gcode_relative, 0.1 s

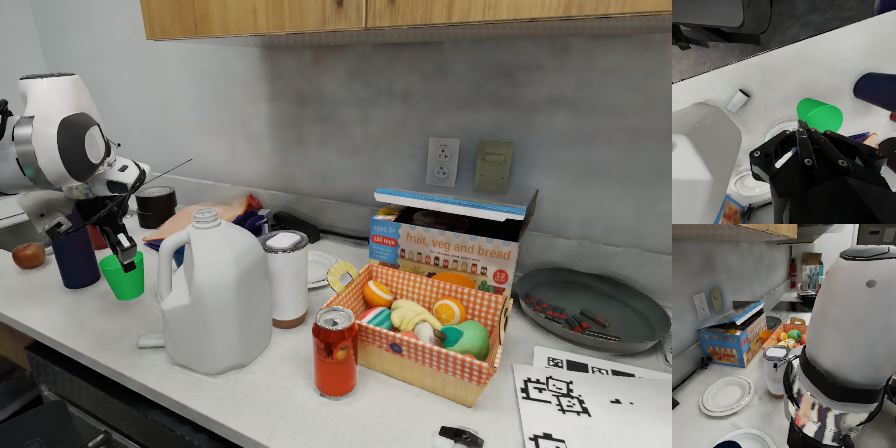R 353 396 103, 17 16 -97, -3 99 15, 3. Camera 178 -348 448, 64 67 -38, 72 -70 -1

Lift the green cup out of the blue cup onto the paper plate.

G91 G1 X0.1 Y0.0 Z-2.3 A0.0 B0.0 C0.0 S0.0
